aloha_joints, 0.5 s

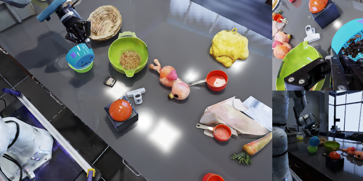R joints -15 11 45 -123 -43 84 10, 419 38 167, -19 -80 -57, -66 53 -53, 3. Camera 172 -426 723, 34 29 -89, 63 -77 -1
[-0.262, 0.185, 0.789, -2.142, -0.744, 1.470, 0.179, 0.04]

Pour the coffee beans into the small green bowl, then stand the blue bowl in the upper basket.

[-0.020, 0.552, 0.713, -1.871, -0.891, 1.081, 0.313, 0.00]
